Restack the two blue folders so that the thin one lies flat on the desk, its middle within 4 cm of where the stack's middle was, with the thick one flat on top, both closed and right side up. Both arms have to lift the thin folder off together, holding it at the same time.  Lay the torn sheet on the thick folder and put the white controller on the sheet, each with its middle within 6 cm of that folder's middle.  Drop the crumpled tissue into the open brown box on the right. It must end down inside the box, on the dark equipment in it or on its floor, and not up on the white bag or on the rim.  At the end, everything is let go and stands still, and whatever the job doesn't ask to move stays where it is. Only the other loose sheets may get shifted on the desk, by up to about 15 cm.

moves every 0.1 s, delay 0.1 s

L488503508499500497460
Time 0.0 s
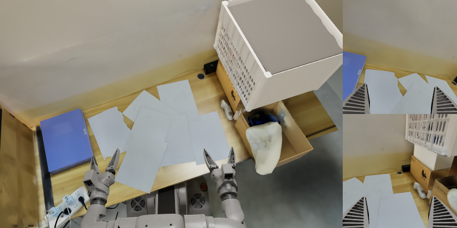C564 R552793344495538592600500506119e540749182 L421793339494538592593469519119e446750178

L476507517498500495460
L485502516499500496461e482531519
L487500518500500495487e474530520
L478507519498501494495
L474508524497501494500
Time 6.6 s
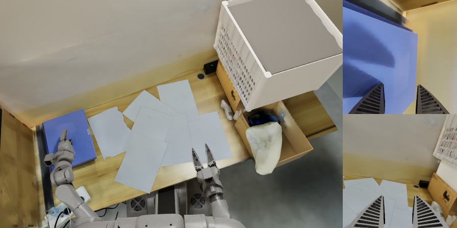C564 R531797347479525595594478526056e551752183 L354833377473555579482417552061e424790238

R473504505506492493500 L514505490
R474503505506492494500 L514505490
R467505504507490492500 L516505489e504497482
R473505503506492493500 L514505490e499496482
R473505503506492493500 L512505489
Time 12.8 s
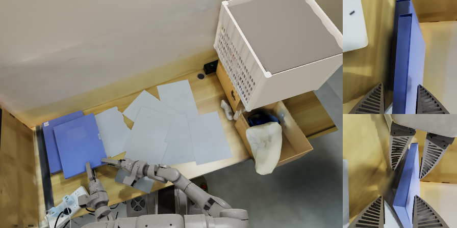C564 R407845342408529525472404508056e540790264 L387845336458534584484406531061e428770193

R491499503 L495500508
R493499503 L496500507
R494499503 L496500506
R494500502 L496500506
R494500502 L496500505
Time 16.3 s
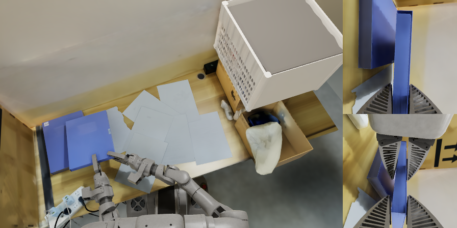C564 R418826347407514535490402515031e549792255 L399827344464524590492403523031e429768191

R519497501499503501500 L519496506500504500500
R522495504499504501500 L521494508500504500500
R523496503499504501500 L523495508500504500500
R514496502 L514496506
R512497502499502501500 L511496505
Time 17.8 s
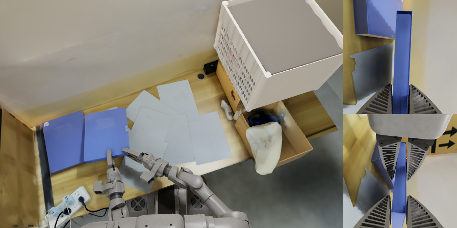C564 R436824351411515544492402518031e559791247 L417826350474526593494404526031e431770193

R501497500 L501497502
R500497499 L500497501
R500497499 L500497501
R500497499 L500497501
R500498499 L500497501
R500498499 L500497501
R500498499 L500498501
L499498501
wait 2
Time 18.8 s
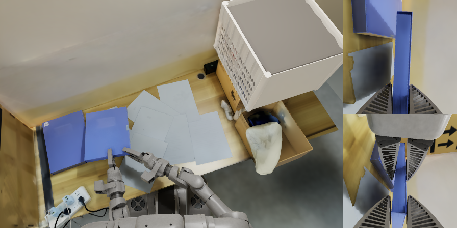C564 R436824351411515544492402518031e559791247 L417825351474526593494403525031e431770193

hold
hold
L500500500500501500532
L500500500500501500532
L500501500500501500521
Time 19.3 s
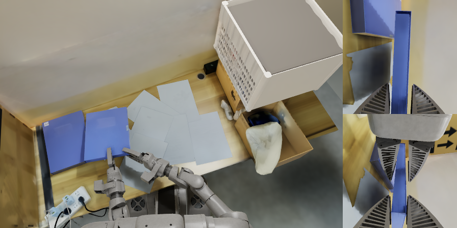C564 R436823350411515543493402518031e559791247 L417824351474525593495403525050e431770193

L501502499
L501502499
L501502499
L500502499
L499497488
L498493477
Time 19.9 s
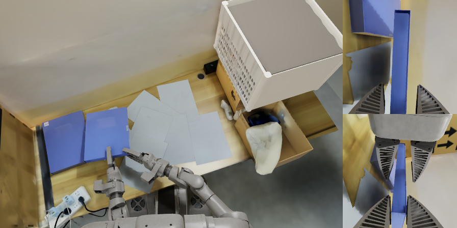C564 R436824350411515543493402518031e559791247 L417824350475525593495403525061e430769192

L497489468
L497488464
L497491470
L487494475494499498500
L476495476489497497500
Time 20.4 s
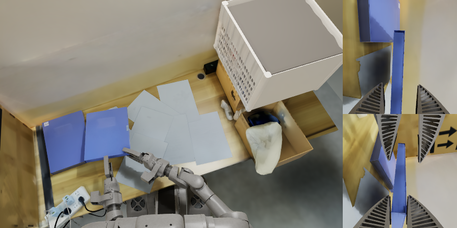C564 R436824350411515544493402518031e559791247 L416820336475527593494404526061e429758182

L483494485492498498500e499479487
R502503502 L481499495490498497500
R504505504500499500500 L471504502486497494500
R506508506500497500500 L466500506484497494500
R507508507499496500500 L468499508484497494500
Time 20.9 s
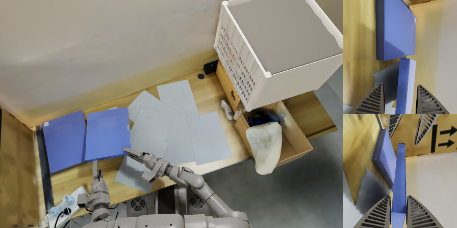C564 R437825351411515543492402518031e560791249 L402822330473549583484413546061e425753179

R508508509499496499500 L468498509485497494500
R509507509500496500500 L466497509485496495500
R509508509500496500500 L465497510485496495500
R509509509499496500500 L466496512486496494500
R508508508499496500500 L465498512486497494500
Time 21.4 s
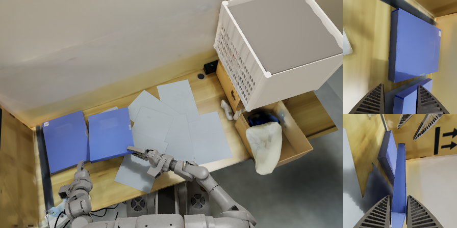C564 R441830355408516537490402519031e561791257 L386824331476574563471433568061e409761193

R507508507499496500500 L459502507482497496500e372409581
R506507506499496500500 L456508506481497497500e407417576
R506506507499496500500 L455512508482497498500e440434568
R504506504499497500500 L465508508488498500500e470460545
R504507504500497499500 L478516509500499503500
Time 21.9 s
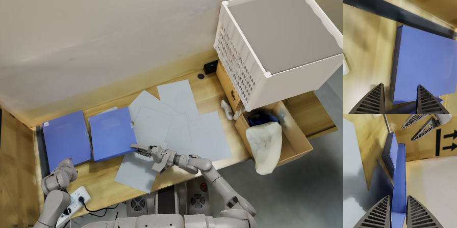C564 R444833359406517531489403520031e562790266 L369827333482589542461454580061e371738216

R504508503 L484527509508499505500
R505508504499497499500 L486531506509500504500
R503507501 L489519504506500503500e502501496
R503506502 L491516504504499502500e499499503
R502505500 L493517504503499502500
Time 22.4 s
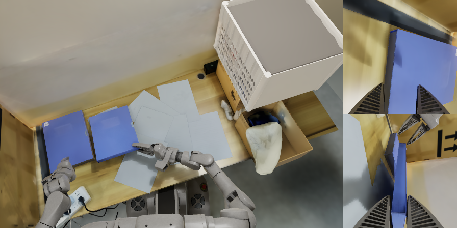C564 R446835361405517528488403520031e561788272 L363838337477583551464444575061e371738217

R502506500500498499500 L492516505503499502500
R501506500 L494510507503500501500
R501505500 L494507506
R500504499 L496506504502500501500
R500504499499499500500 L497506504
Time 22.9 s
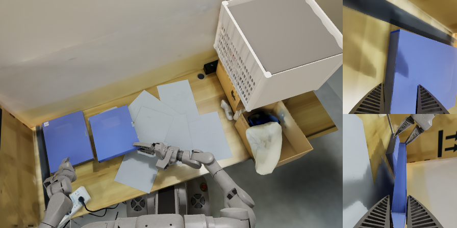C564 R447837362405517527488403520031e561788274 L360844339475581554465441573061e371741219

R500504499 L497505503502500502500
R500503499 L496503504
R500503498 L497504503
R500503498500498499500 L496503504
R500503498 L497502503
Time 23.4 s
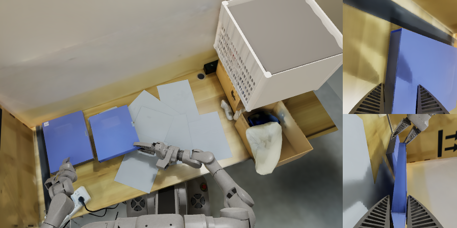C564 R447837362405517526488403520031e561788275 L359847340474579555465439571061e371743219

R500503499 L498500502e502504497
R500502498 Le502504497
R500502499
hold
hold
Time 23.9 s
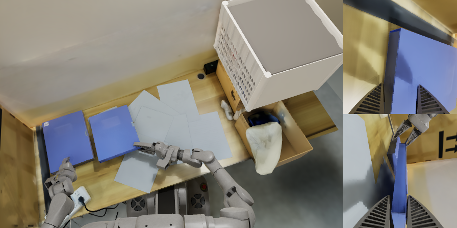C564 R448838362405518525487403520031e561788276 L359847341474579555465439571061e372744219

hold
hold
hold
L500500502
L499500505
L498500506
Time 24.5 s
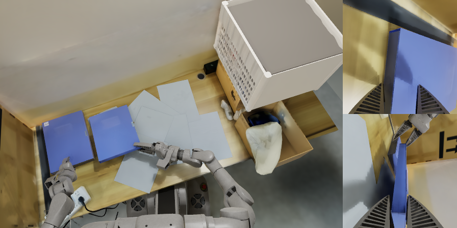C564 R448838362405518525487403520031e560787276 L359847341473579555466439571061e372744219

L498499505
L499500504
L499500505
L499500506
L500500504
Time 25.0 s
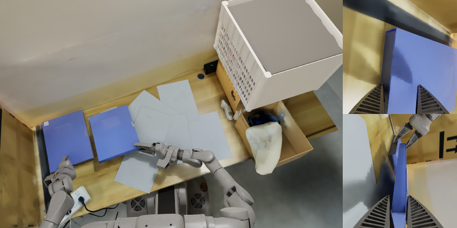C564 R448838362405518525487403520031e560787276 L357847343473579555466438571061e372744221

L500501503
L500501503
L500501504
L501500505
L500500505
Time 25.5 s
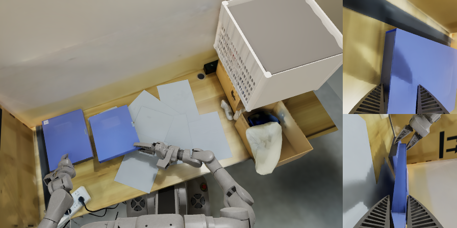C564 R448838362405518525487403520031e560787276 L356847345473579555466438571061e371745223

L499500504
L500500500
L500500500
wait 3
L500498502
L499495505
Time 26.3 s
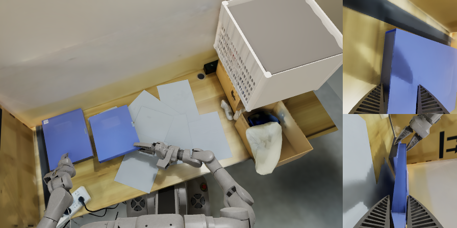C564 R448838362405518525487403520031e560787276 L356847346473579555466439571062e371745224

L498491507
L497488508500500500500
L498483507499500500500
L499479507
L500475507500500500500
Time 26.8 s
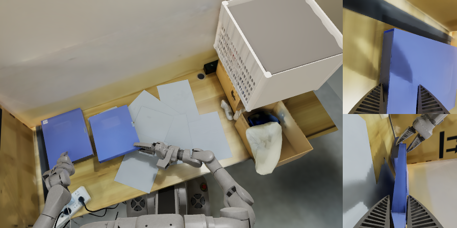C564 R448838362405518525487403520031e560787276 L356844347475581553465441573063e370743225

L501473508500500500500
L501471509500501500500
L500469510500501500500
L498469510499500500500
L498468510e493480510
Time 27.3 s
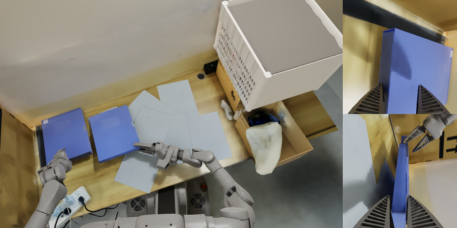C564 R448838362405518525487403520031e560787276 L357833348477584550464445575064e368738227

L497468511500500500500e493479510
L497470511499501501500
L496472512499501501500
L495474511500500500500
L495478511
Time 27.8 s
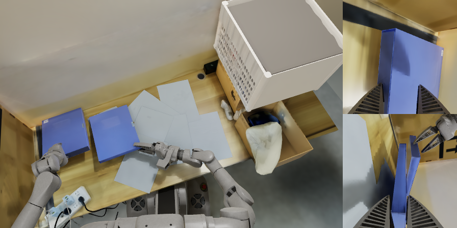C564 R448838362405518525487403520031e560787276 L356821351478586546463449577064e365730231

L495481510500500500500e497485509
L495483510e497484509
L495485509
L495490507
L496493505
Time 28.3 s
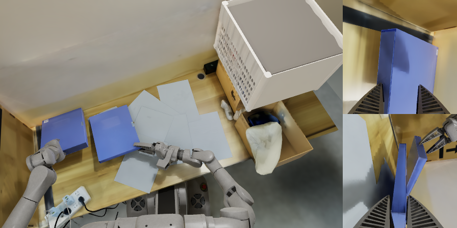C564 R448838362405518525487403520031e560787276 L356815353480587545462451578064e364725234

L496494505
L496494505
L496495505
L496495505
L496494505
L496495505
R493499488 L496495505
R486498477 L496495505
R482497470500500501500 L496495505
R481497471 L496495505
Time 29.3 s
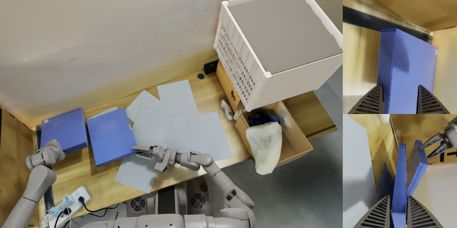C564 R444838357405518524486403520031e561788273 L356815353480587545463451578064e364725234

R481498473501500501500 L496495505
R475498478 L496495505
R469498482 L496495505
R468497485 L496495505
R467497486 L496495505
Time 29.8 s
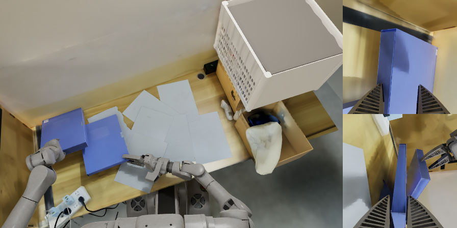C564 R432837344404517524487403519031e558791263 L356815353480587545463451578064e364725234

R466497488 L496495505
R466497489 L496495505
R466498490 L496495505
R466500489 L496495505
R467499490 L496495505
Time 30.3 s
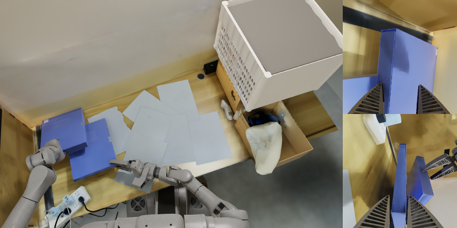C564 R418836338404517524487403518031e550792260 L356815353480587545463451578064e364725234

R467499490 L496495505
R466499489 L496495505
R467499490 L496495505
R469500496499500500500 L496495505
R472501502 L496495505
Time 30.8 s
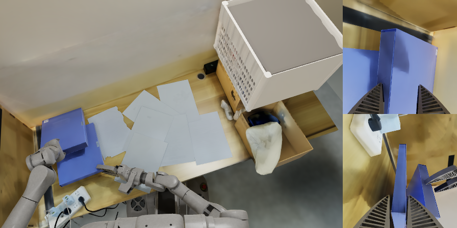C564 R400837331404517523487403519031e539791258 L356815353480587545463451578064e364725234

R476500506 L496495505
R483498505500500500500 L496495505
R489499508 L496495505
R493501511500499500500 L496495505
R494501511 L496495505
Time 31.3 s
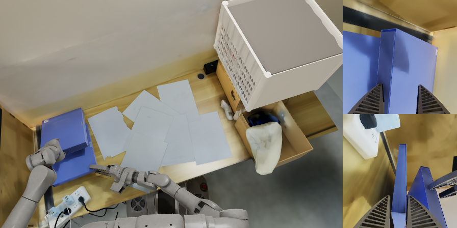C564 R391838332404518522486403520031e530789262 L356815353480587545463451578064e364725234

R495500509 L496495505
R496500507 L496495505
R497500506499499500500 L496495505
R497500505 L496495505
R497501505 L496495505
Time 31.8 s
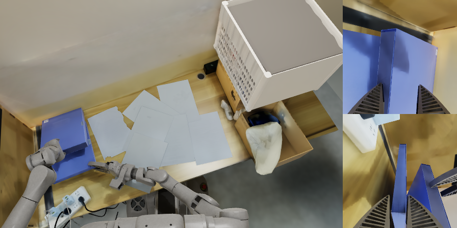C564 R389839336404518521486403520031e527787267 L356815353480587545463451578064e364725234

R497501506 L496495505
R498501503 L496495505
L496495505
L496495505
L496495505
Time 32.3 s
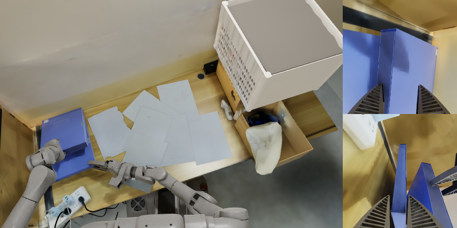C564 R388839337404518521486403520031e525786269 L356815353480587545463451578064e364725234

L496495505
L496495505
L496495505
L496495505
L496495505
R500500500500499500540 L496495505
R500500500500499500540 L496495505
R500499501500500501526 L496495505
R499499500500500501505 L496495505
R500500500 L496495505
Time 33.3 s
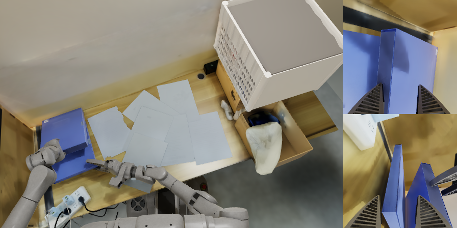C564 R388839337404518520486403520069e525786270 L356815353480587545463451578064e364725234

L496495505
L496495505
R500503500501499495500 L496495504
R500507500502499490500 L496495504
R500508500504498485500 L496494504
R501512500504498482500 L497494504
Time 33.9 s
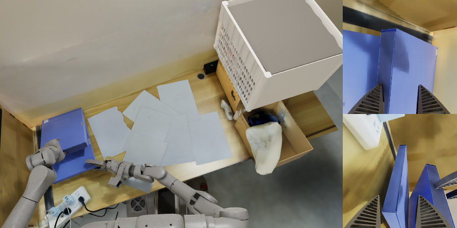C564 R388841337405527519477404517069e526786269 L356815353480587545463451578064e364725234

R503510499504498483500 L497495504
R506509498504498484500 L497495503
R518504494503499491500 L497495503
R530500493 L497496503e499495502
R539502495498502499500 L497499502e500497501
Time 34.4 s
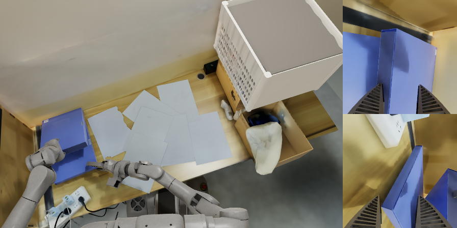C564 R392844336413546518455411510069e529788267 L356814353479587545462450578064e364725234

R540499497495503499500 L498503500
R531499498496503499500 L498503500
R530497502495505499500 L498504500
R533494506492507499500 L498505500502500502500
R536492509491507499500 L498506500502500502500
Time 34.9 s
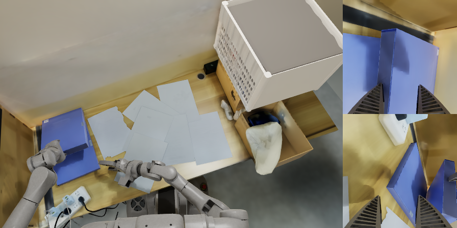C564 R409842337415549520454413519069e540791261 L356817352479587546463450578064e364725233

R525495506494505500500 L497503501
R525496507495506500500 L497504500502499502500
R531495509493507499500 L497507500503499502500
R536493511491508499500 L498509499503500502500
R525495507494506500500 L497505501503500502500
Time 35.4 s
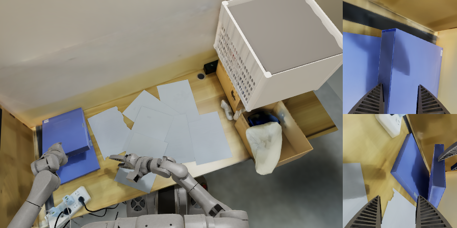C564 R423837342418553523456417534069e546792257 L357822351478586547463448577064e364727232

R525497508495507500500 L498505501503500502500
R531497511493508500500 L498507501503500502500
R536497514492510501500 L497508501503500502500
R525499509494507500500 L497504502502500502500
R525501508495507501500 L497503503503500502500e503511495
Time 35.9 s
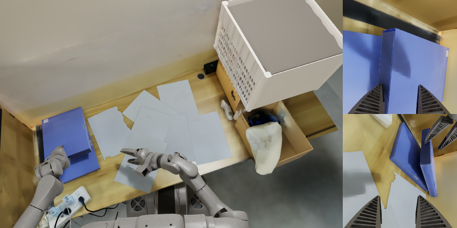C564 R435834348421555527461421547069e549792254 L357827349478585549463447576064e365729230

R531499514494509502500 L497505502503500502500e503513493
R536501515493511501500 L497506503503500502500
R524501509495508501500 L497502504503500502500
R523502510495508502500 L497502504503500501500
R530503515495510502500 L497504503503500502500
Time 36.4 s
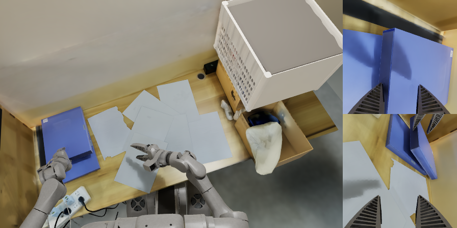C564 R449833354424556533471425560069e552792251 L358832348477583550464445575064e366734228

R535504517494512502500 L497506503503500502500
R534504516494512503500 L496505503503500502500
R534504516494513503500 L496505503503500502500e504512495
R533504516494512503500 L496505503502500502500e505513495
R533503516494512503500 L497504503
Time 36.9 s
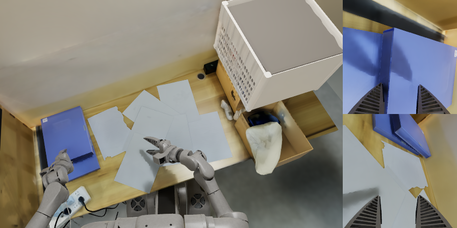C564 R465834364428556542487430571069e553791247 L358837348476581553465442574063e367737226

R534503517494512503500 L497502503502500501500
R533503517493512503500 L497502502503500501500
R534503517493513503500 L498502501
R534502517494513503500 L498501500
R533503516494512503500 L498501499
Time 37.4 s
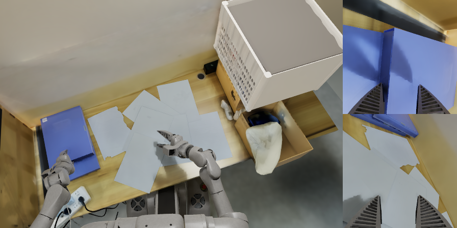C564 R479834373435557550504437578069e552791246 L358839348475580554465440572063e369740225

R533503517494512503500 L499501497
R534503518494512503500 L500501496
R534502518495512503500 L501501496
R534502519495513503500 L503501493
R534503518494513503500 L504500490501500501500
